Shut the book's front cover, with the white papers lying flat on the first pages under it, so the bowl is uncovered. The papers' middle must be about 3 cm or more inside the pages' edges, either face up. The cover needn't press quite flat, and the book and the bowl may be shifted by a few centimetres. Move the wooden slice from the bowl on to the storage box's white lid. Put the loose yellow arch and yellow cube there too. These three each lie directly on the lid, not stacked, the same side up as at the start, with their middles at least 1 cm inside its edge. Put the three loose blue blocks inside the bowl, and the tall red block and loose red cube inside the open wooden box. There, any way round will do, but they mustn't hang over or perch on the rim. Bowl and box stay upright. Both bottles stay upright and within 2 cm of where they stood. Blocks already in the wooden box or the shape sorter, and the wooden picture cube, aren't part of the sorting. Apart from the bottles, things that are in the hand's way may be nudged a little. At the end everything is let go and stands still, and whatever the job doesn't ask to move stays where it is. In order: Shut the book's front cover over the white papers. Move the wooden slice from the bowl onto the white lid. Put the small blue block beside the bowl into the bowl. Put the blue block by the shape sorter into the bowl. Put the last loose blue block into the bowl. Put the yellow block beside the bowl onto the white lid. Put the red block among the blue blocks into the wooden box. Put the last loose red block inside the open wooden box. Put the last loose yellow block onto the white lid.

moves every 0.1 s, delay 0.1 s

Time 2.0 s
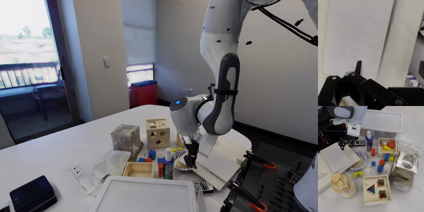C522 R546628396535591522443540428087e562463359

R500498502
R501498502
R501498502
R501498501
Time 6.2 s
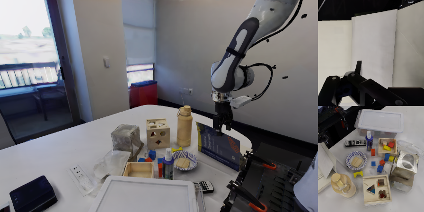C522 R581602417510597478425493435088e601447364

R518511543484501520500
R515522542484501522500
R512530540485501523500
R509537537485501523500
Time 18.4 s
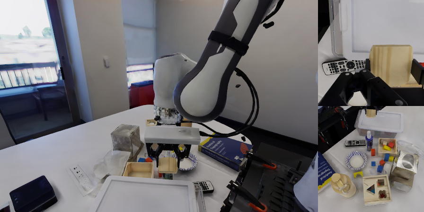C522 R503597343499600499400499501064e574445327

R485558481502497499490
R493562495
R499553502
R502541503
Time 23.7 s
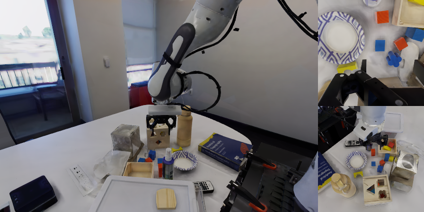C522 R500612415500600498400500495074e559465356

R487581515
R491569508
R494552505
R496538504
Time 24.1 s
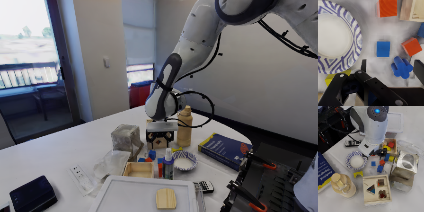C522 R499628416501600498400501494074e552476361

R499525503
R501517502
R500513502
R500512502
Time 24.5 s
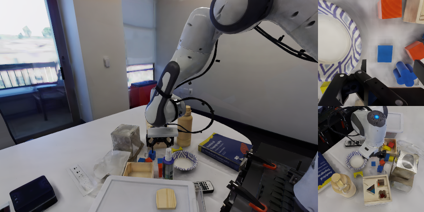C522 R499632416501600498400501494074e551480363

R501512502
R501512502
R501512502
R501511501
R501508500
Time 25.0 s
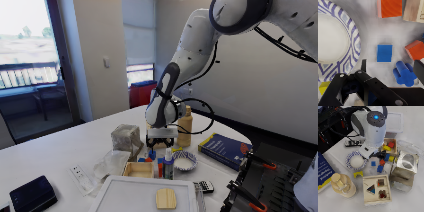C522 R499634416500600500400500494074e550481363

R501504500
hold
R499498501
R499498501
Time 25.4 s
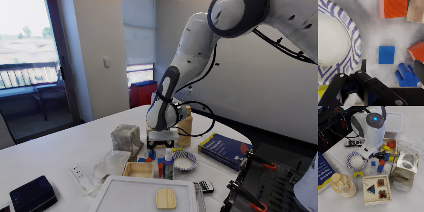C522 R499635416500600500400500494074e550482363

R499498500
R499498500
R499498500
R499498500
R499498500
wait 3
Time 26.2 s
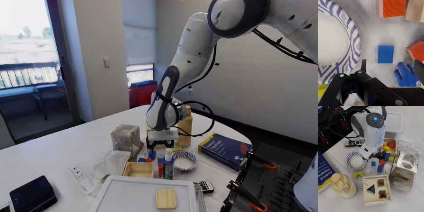C522 R499635417500600501400500494074e550482363

hold
R498508502500500499473
R494517504500501499473
R495523503500501499476
R497528502499501499486
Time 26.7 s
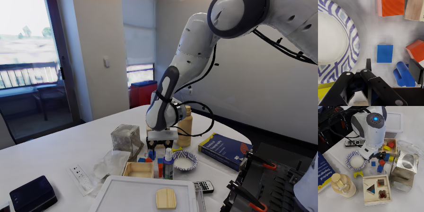C522 R498637417500600501400500494050e549484363

R498530500499501499495
R498530501
R498526502
R498523502
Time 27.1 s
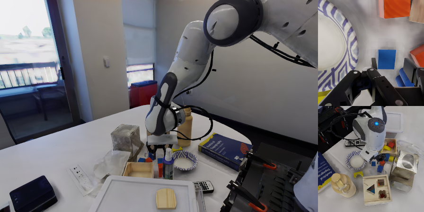C522 R499642416501600500400501494047e548487364

R500518501
R501513500
R501510501
R500508501
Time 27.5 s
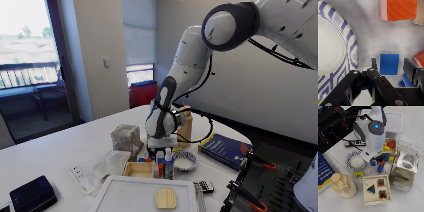C522 R499645416501600499400501494047e547489365

R500508501
R500508501
R500508501
R500508501
R501507501
R500505501
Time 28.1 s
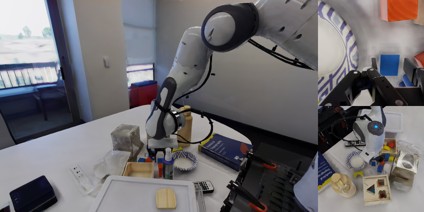C522 R499646416501600500400501494047e547490365

R499503501
R498501501
R498499501
R498499501
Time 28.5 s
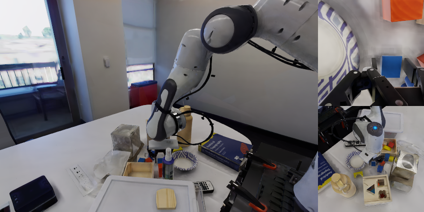C522 R499647416500600500400500494047e547491366

hold
hold
hold
hold
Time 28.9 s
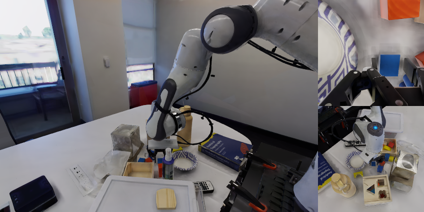C522 R499646416500600500400500494047e547491366

R501500499500500500460
R501500499500500500460
R501500499500500500460
R501500499500500500465
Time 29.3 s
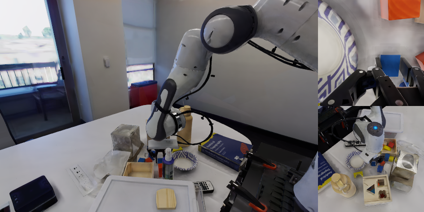C522 R499647416500600500400500494029e547491366

R501500499500500500471
R501499499500500500471
R504486497500500500471
R507473494
R516451491500498500490
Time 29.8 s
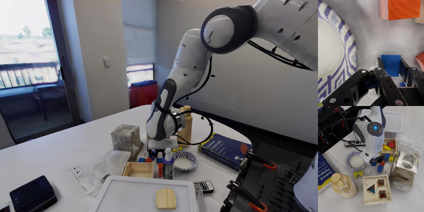C522 R499645416500600500400500495029e549487365

R524432488500495500490
R545438484500485499490
R565452481500476499490
R581471478500470498490
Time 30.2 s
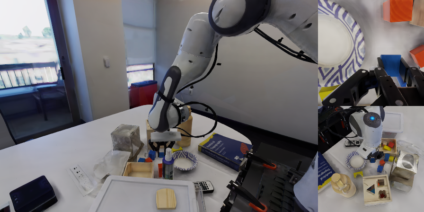C522 R508632414499600500402499482029e554477365

R588484476500468499490
R572501480500472499490
R554512485500476500490
R530520490500483501490
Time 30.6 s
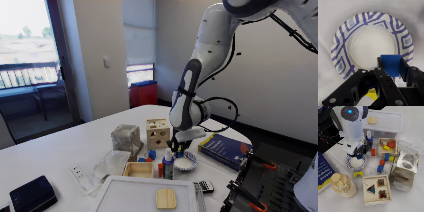C522 R529634410501600499408500460029e561472369

R513525493501489501490
R504526495501493501490
R501525496501494500490
R499521499501495500490
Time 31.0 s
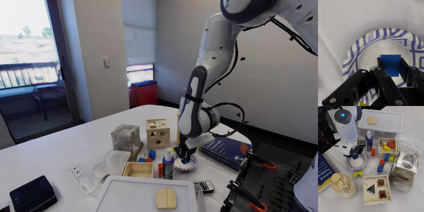C522 R532640407500600499410500456029e562475372

R499517502501496500490
R500510502501496501490
R502505500501496501490
R502502500501496501490
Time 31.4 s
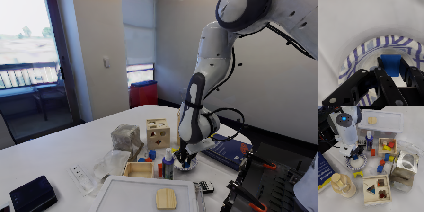C522 R532645406500600499410500456029e560479374

R502500501501496501490
R501499501501496500490
R501499501501496500490
R501498501501496500490
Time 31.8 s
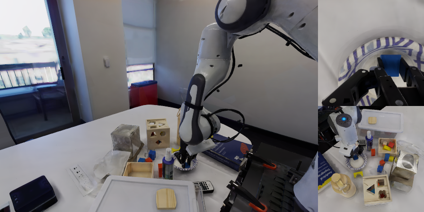C522 R532645406500600499410500456029e560479374

R501498501501496500490
R502499501501497500490
R503499501
R503499501
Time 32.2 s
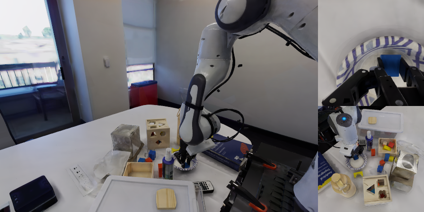C522 R531645406500600500412500453029e560479374

R503499501
R503499501
R502499501
hold
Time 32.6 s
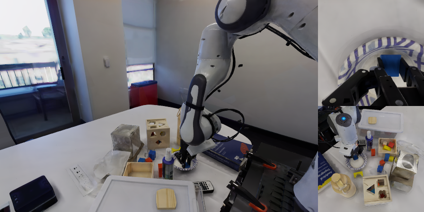C522 R532645406500600500412500453029e560479374

hold
hold
hold
R499498500500500500514
R499498500500500500510
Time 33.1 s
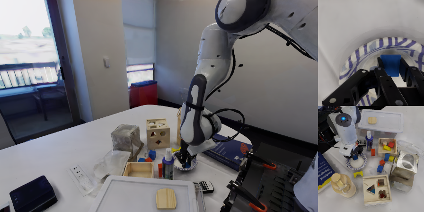C522 R532645406500600500412500453029e560479374

R499498500500500500510
R499499500
R502486497
R504474494
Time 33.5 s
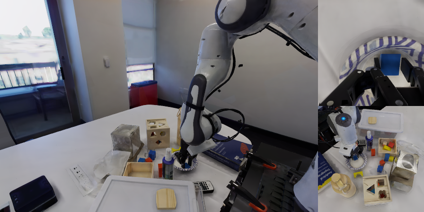C522 R532645406500600500412500453039e561478373

R490460499500507500500
R476450506500514500500
R451459518499525499500
R431472527498533499500
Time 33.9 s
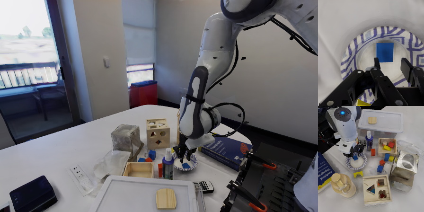C522 R525632411499600502406500465039e560473368

R419487531498537499500
R415500533498539499500
R423510531498536499500
R430517530498534499500
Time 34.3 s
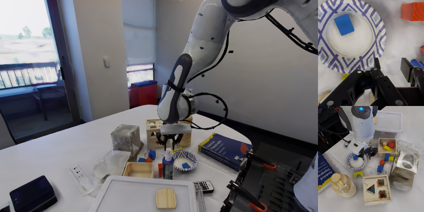C522 R505626418499600502400499496039e555473362

R441523527498529499500
R448526525498524499500
R463529517498517499500
R474531510498511499500
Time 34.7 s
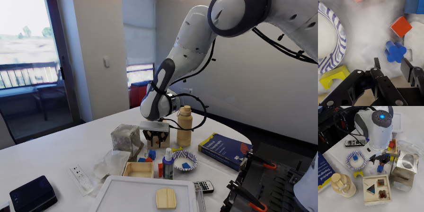C522 R490629427499600502402499520039e548483362

R486526502498507499500
R494520496498505499500
R496514494497504499500
R495509495498504500500
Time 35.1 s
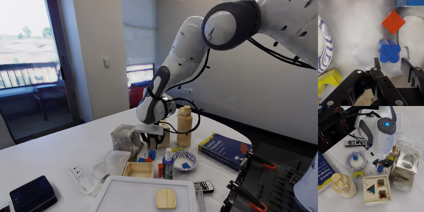C522 R489633427500600502403500522039e547488363

R494508495498504500500
R494508495498504500500
R494508495498503500500
R494508495498503500500
R496508496498503499500
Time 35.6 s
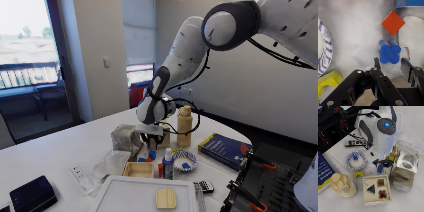C522 R489633427500600501403499524039e546489362

R497507497
R498504499
R499502501
hold
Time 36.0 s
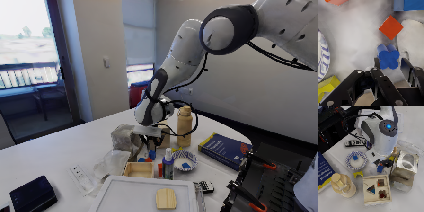C522 R488635426501600500403500526039e545490362

R501499501
R501499500
hold
hold
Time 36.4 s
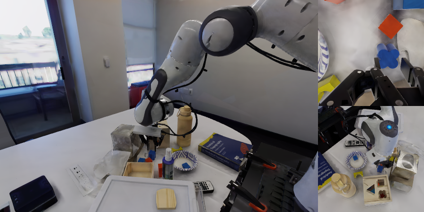C522 R488635426501600500403501526039e545491362

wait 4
R499506501500501500520
R496514503500503500520
R496519502500503500517
R496522502500502501508
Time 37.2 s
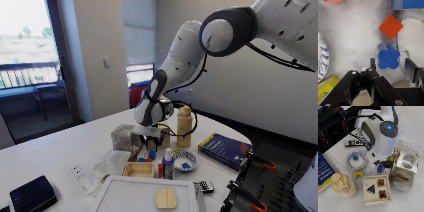C522 R488637426501600500404501528059e545492362

R497521502
R497518502
R497512501
R498508500
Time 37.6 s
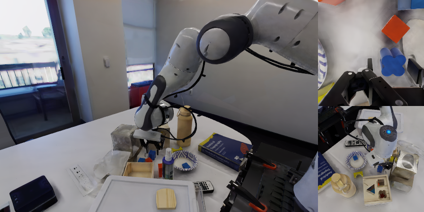C522 R489642426502600499404503528058e544496363

R497505501
R496503502
R496502502
R496502502
R496502502
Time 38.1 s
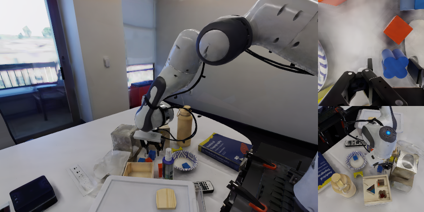C522 R489642426502600500404502529058e544496363

R497503501
R499502500
hold
hold
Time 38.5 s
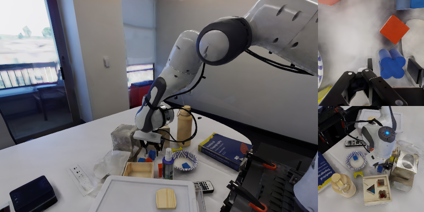C522 R488643426500600500404500529058e544497363

hold
hold
R501499500500499499460
R501499500500499499460
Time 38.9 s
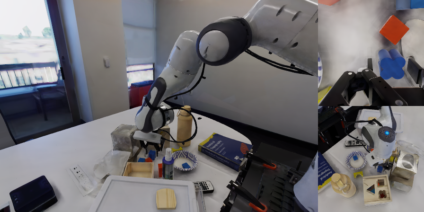C522 R488643426500600500404500529056e544497364

R501499500500499499460
R501499500500500499460
R501499500500500499463
R501499500500500499464
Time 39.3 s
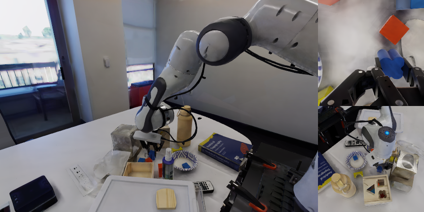C522 R488643426500600500404500529036e544496363

R505485497500500499464
R510471494
R527452490500501499490
R544437487500502499490
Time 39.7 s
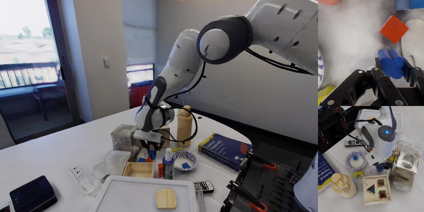C522 R490638426500600501404500529036e546490362

R565444485499503500490
R580457484499505500490
R590474482499506500490
R594485481500506501490
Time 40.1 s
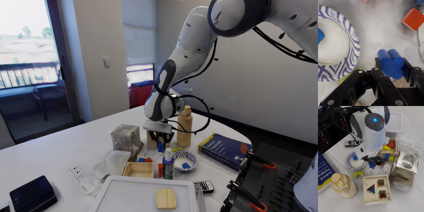C522 R507628424501600500406501533036e552478362

R581499485500505501490
R564509489500504502490
R536520493500503502490
R514527497500502502490
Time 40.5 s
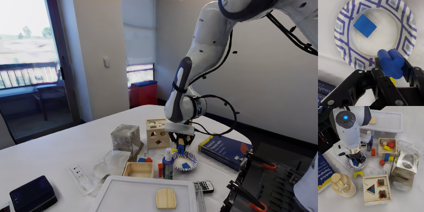C522 R531631421502600500407502537036e558473365

R501527498
R496528498
R494524501
R494521503
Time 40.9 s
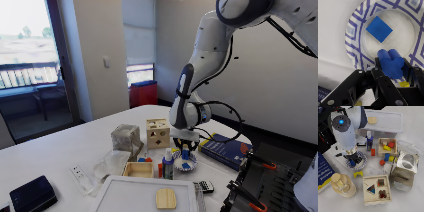C522 R533638418502600499407503537036e558476368

R495514504
R497508503
R497504504
R496502504
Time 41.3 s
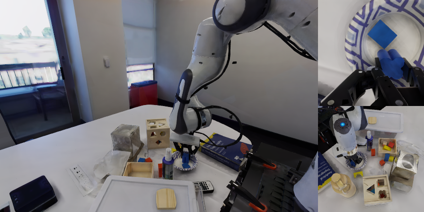C522 R534641418502600499407503537036e557479370

R496501504
R496501504
R496501504
R497501504
